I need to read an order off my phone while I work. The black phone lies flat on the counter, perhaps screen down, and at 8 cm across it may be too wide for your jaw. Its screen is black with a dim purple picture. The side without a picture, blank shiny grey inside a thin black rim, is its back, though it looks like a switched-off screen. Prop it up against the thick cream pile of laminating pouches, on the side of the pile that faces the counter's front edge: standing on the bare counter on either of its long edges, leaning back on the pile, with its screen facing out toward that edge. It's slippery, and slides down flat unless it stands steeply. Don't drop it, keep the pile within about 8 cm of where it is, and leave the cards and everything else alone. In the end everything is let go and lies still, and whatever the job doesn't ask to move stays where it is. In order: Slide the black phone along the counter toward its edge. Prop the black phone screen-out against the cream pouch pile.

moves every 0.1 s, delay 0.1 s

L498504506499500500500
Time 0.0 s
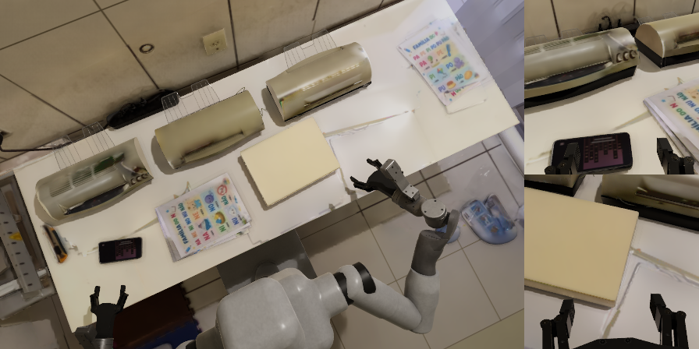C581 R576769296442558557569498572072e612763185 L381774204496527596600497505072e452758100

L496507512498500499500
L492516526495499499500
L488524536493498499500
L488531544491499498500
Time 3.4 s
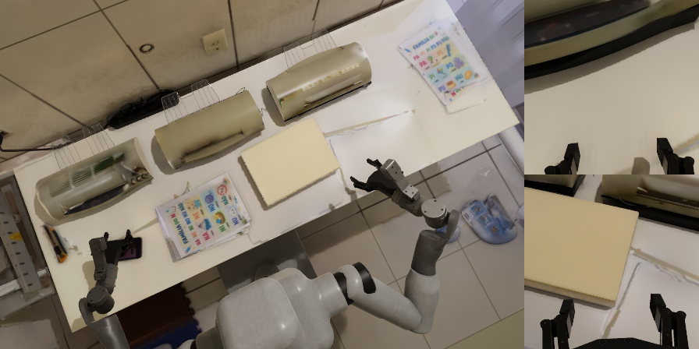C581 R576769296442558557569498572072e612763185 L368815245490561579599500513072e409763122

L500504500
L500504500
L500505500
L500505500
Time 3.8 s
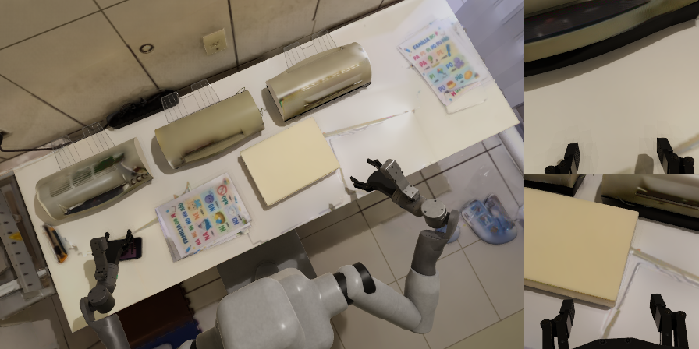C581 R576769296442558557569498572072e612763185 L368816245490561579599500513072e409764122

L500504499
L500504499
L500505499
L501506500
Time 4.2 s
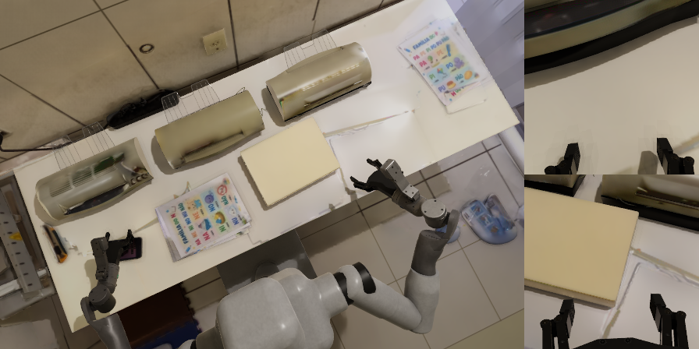C581 R576769296442558557569498572072e612763185 L368818245490561579599500513072e409764122

L500504500
L500504500
L500505500
L501506500
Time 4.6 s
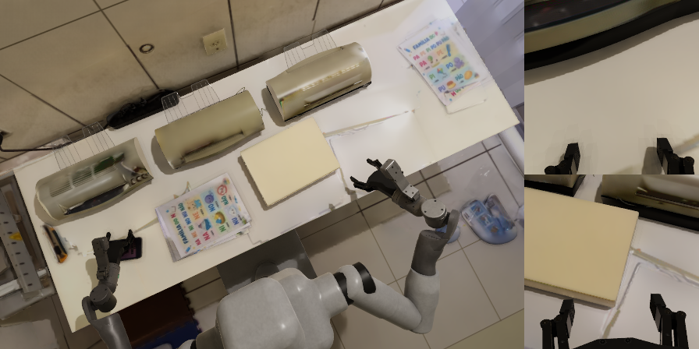C581 R576769296442558557569498572072e612763185 L368819245490561579599500513072e409764122

L500505499
L500500500
L500500500500500500500
hold
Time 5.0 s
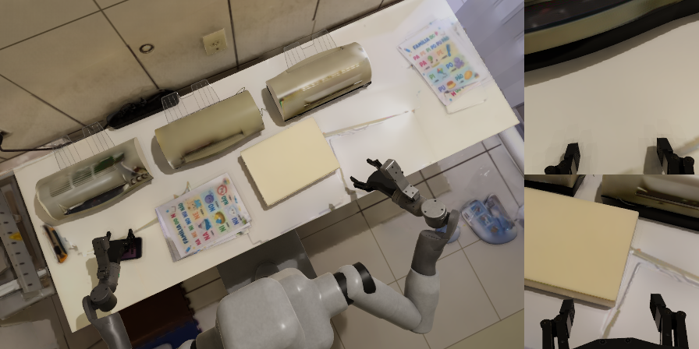C581 R576769296442558557569498572072e612763185 L367819246490560579599500513072e409765122

hold
hold
hold
L501500498
L501499496
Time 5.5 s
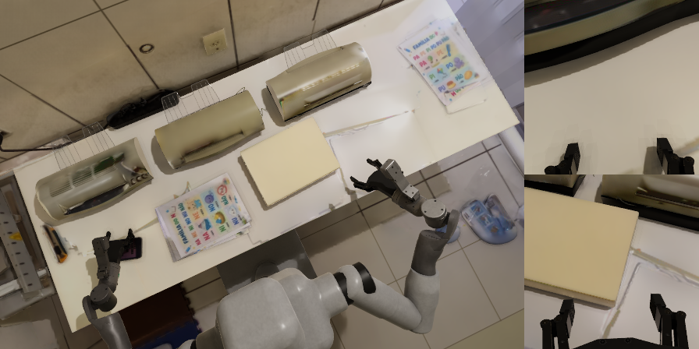C581 R576769296442558557569498572072e612763185 L367819246490560579599500513072e409765122

L502498491499500500500
L503498487
L504499480499501500500
L504500474
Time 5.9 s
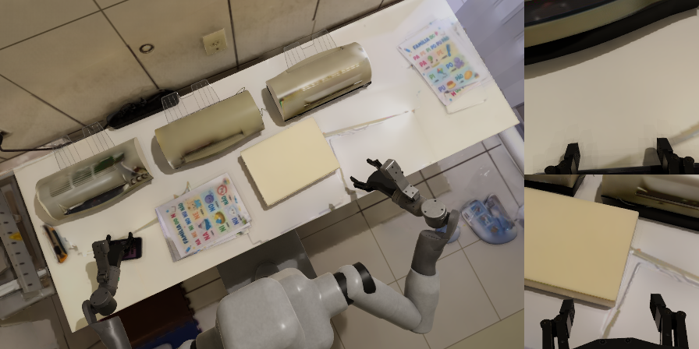C581 R576769296442558557569498572072e612763185 L368819241490561579599500512072e412763118

L504500469499501500500
L504501465
L504502463499502500500
L505502463499503499500
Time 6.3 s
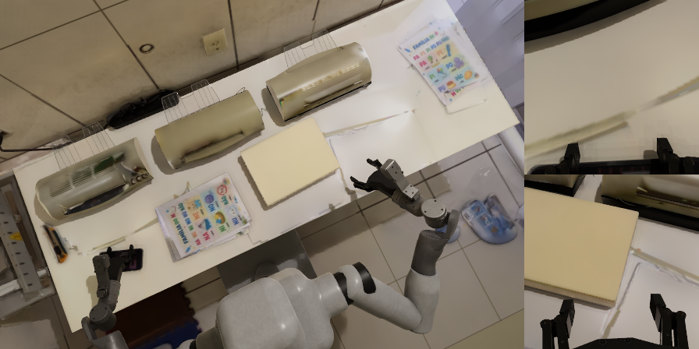C581 R576769296442558557569498572072e612763185 L370818230492561579599500510072e418760112

L504501463499503500500
L504501462500503500500
L503502462500503500500
L502502462499504500500
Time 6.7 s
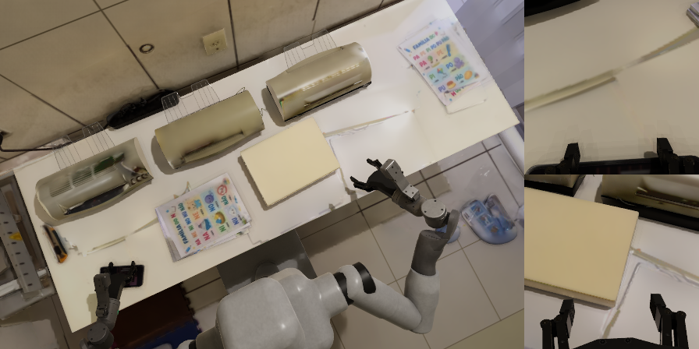C581 R576769296442558557569498572072e612763185 L373818214497560580600500504072e426755104

L501502462499505500500
L501501462500505500500
L500502464500504500500
L499503467499504500500
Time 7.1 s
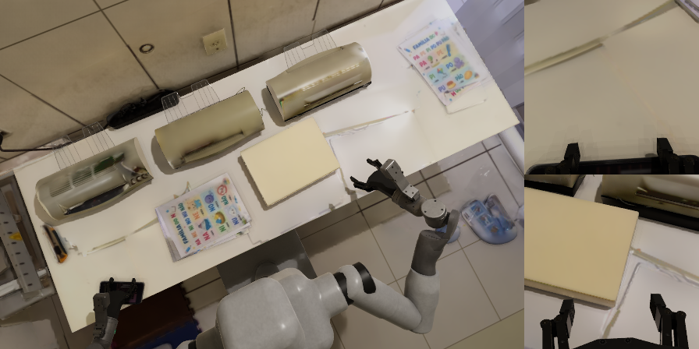C581 R576769296442558557569498572072e612763185 L374818200504560580600500496072e431751101

L498502477
L498501485500501500500
L500500493
L499500497
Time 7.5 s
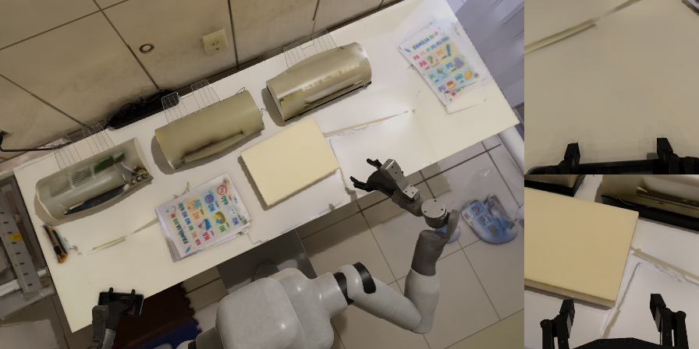C581 R576769296442558557569498572072e612763185 L374818194506560580600500493072e433749100

hold
hold
L500495500
L500489501
L500482499504496496500
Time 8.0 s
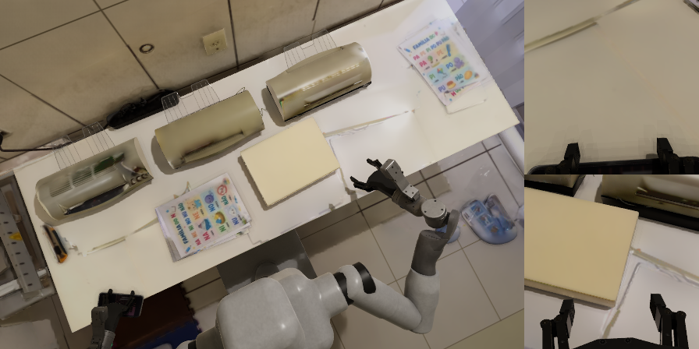C581 R576769296442558557569498572072e612763185 L373817193506560580600499493072e435749099

L500479495508491491500
L499485488511486487500e525513498
L499489486513484485500e529515499
L498491484514483484500
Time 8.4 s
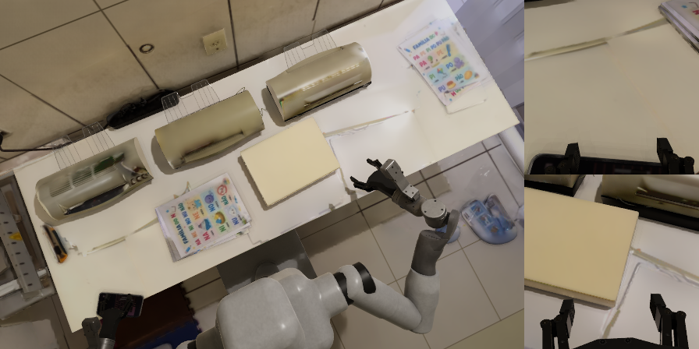C581 R576769296442558557569498572072e612763185 L373810189500547588598482509072e442752098

L500493483514483484500
L500495481514483483492
L501496480514483483492
L500498479514483484490
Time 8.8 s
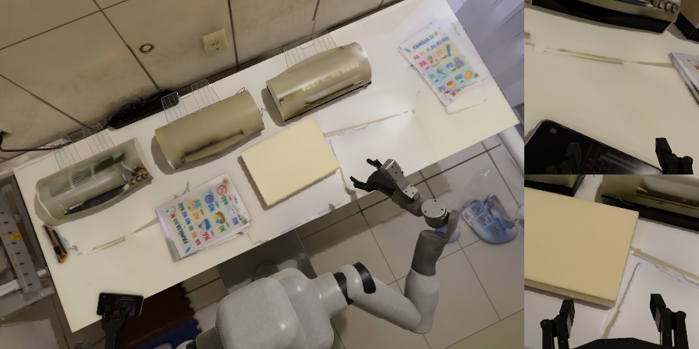C581 R576769296442558557569498572072e612763185 L373807182487529595586456526066e453756099

L501500479514484484494
L501502480514485483492e521503503
L502503480513485483495e520502503
L503508481513485482492
